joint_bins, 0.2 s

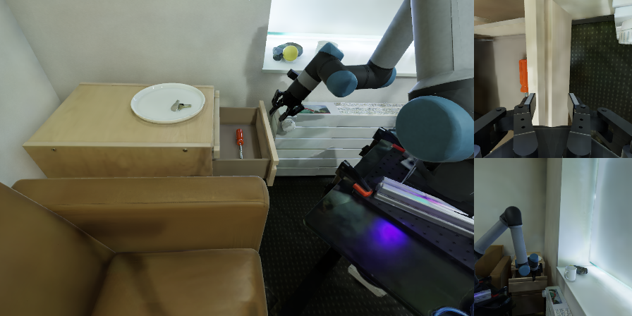R joints -212 -46 126 -175 -61 10, 541 -43 -7, 32 37 -87, -57 -66 -49, 42. Camera 110 630 516, 49 -51 -71, -69 -72 5

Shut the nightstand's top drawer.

127 135 128 122 128 126 125
